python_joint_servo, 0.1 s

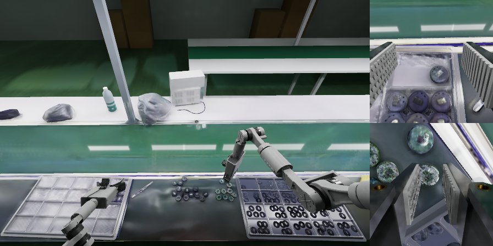R joints -59 100 94 -57 8 82 -36, 534 -220 47, 0 0 -100, 77 -64 0, 21. L joints 93 109 -76 -80 45 31 -54, 490 340 99, 79 -2 -61, -2 -100 0, 59. Torso joints 334. Base. Camera 59 1 875, 74 1 -68, 1 -100 0
right.servo_j([-1.035, 1.744, 1.636, -0.992, 0.135, 1.438, -0.627])
right.gripper.move(0.021)
left.servo_j([1.616, 1.910, -1.319, -1.389, 0.777, 0.540, -0.950])
left.gripper.move(0.059)
torso.move(0.334)
base.move(0.000, 0.000, 0.000)

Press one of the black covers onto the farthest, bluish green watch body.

right.servo_j([-1.064, 1.718, 1.633, -1.036, 0.162, 1.455, -0.761])
left.gripper.move(0.062)
